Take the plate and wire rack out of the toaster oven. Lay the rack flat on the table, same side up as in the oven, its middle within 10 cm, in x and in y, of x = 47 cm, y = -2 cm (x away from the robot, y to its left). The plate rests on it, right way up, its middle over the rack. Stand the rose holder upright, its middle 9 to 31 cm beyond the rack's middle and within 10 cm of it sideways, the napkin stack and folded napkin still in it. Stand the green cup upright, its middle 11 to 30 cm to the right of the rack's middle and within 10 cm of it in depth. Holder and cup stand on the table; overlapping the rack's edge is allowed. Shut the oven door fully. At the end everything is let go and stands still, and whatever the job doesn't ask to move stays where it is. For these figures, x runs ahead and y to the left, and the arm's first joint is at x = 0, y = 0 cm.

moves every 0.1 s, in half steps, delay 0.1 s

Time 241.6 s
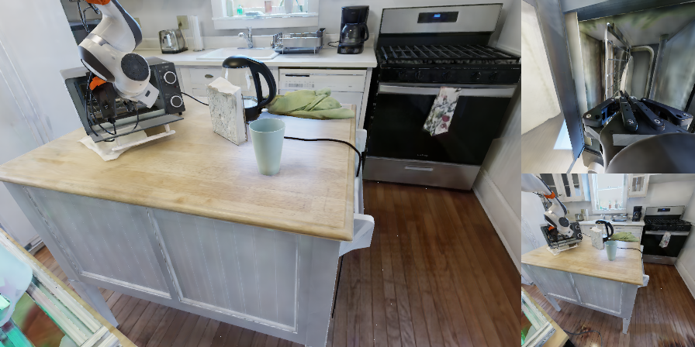C532 R369570501446543573475410535004e385458376

R499496498
R499496498
hold
hold
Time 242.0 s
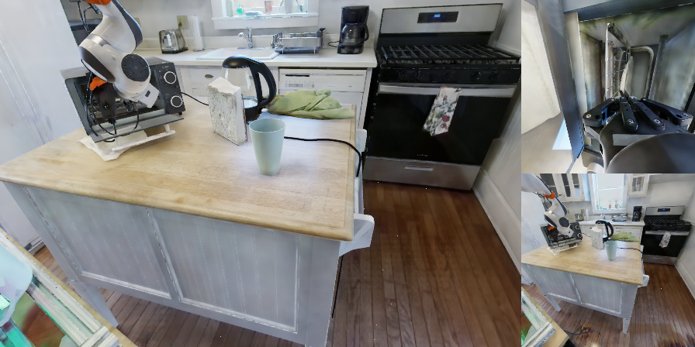C532 R369570501446542573475409534004e385458375

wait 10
R510490486
R522484472
R539482449
R554484432
R560486419496498498497
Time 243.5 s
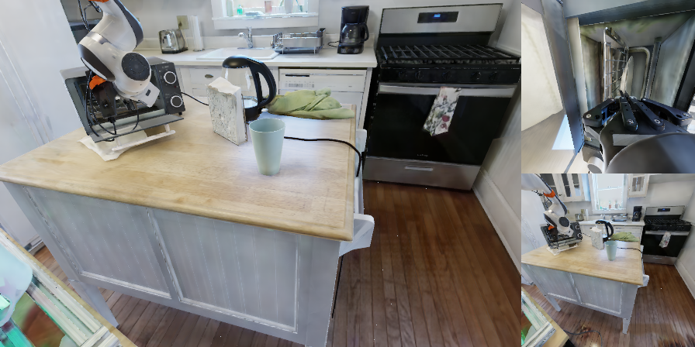C532 R372568497446541574476409533004e386455372

R560488412
R558488408495496496497
R556488410496496498497
R553490409496496498497
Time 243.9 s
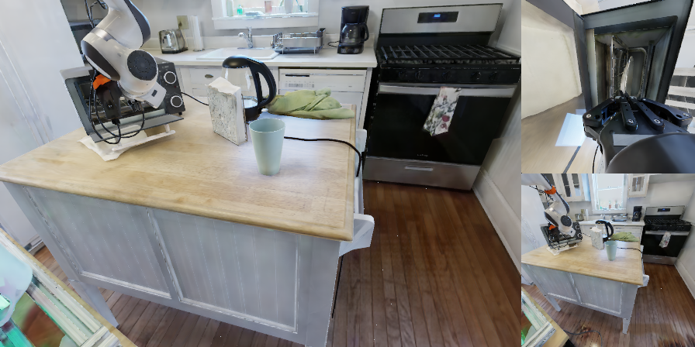C532 R382566485447542574476409534004e388451366

R554490411
R554490411498496497497
R556488412498496497497
R556488412498496497497
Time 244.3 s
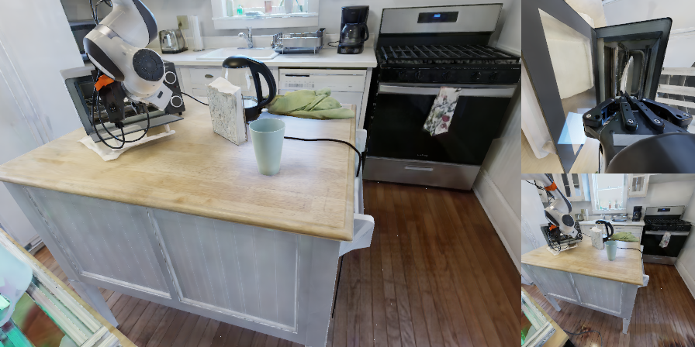C532 R390564474447542574476409534004e390446359

R556486412496496498497
R553478416496496498497
R553470419496496498497
R544442432
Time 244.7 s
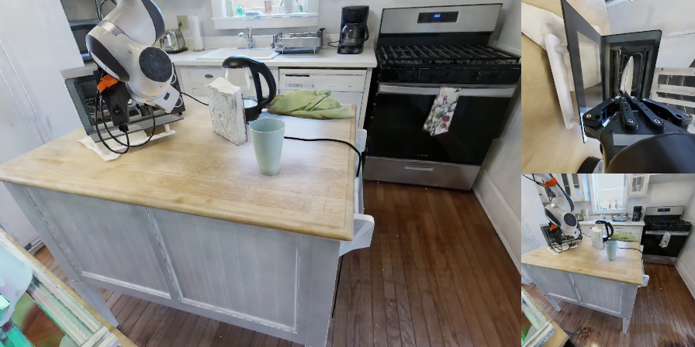C532 R398562462446542573475409534004e391443351

R537416443
R521384465
R509360480
R488374508494500499497
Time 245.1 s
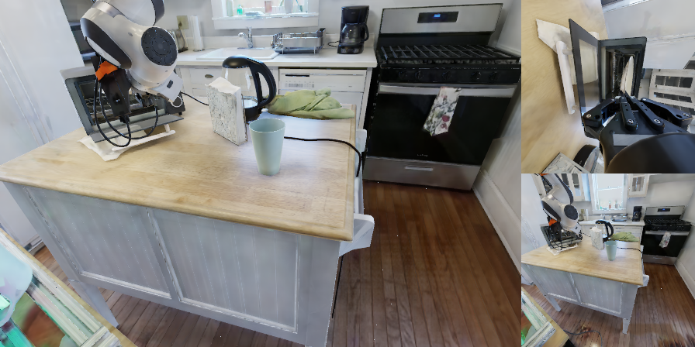C532 R402548457445541573475409533004e389439340

R476400525493502497497
R461446546491502496497
R453486563490502495497
R452508578490502495497
